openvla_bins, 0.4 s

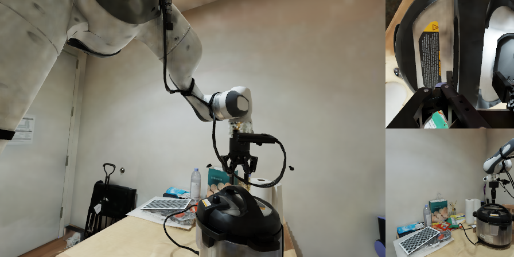R 170 196 572, -4 100 -7, -98 -5 -20, 54. Camera 484, 4 -100 7

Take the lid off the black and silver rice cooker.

128 143 127 128 128 128 158
